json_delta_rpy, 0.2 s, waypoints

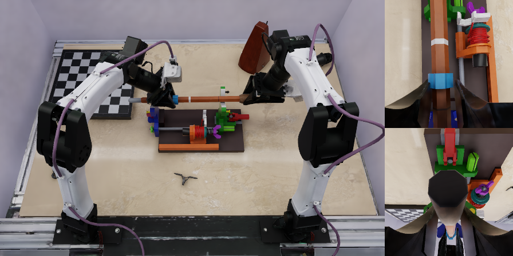R 372 -181 153, 2 23 -97, -100 2 -2, 28. L 373 53 149, -2 -81 -58, -100 2 2, 27. Camera -165 -13 957, 48 1 -88, 0 -100 -1

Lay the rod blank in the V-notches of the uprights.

{"right": {"position": {"x": 0.7, "y": -5.8, "z": -9.7}, "rotation": {"roll": 0.2, "pitch": 1.7, "yaw": -0.1}, "grip": 0.18}, "left": {"position": {"x": 0.8, "y": 2.0, "z": -5.6}, "grip": 0.18}}
